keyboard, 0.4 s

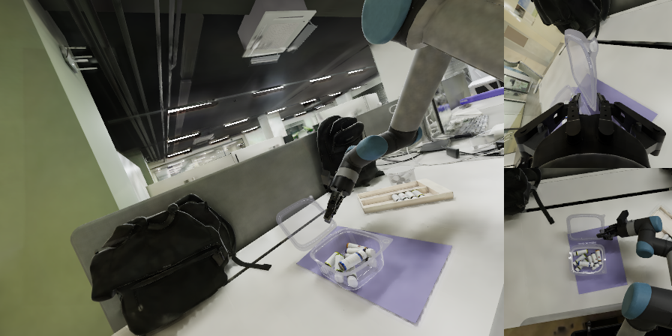R 180 307 635, -77 57 -29, 18 63 75, 34. Camera 404, -2 6 100, 93 37 0

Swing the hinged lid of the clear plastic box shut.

> d6 r11 s14 i13 q9 j5 x1
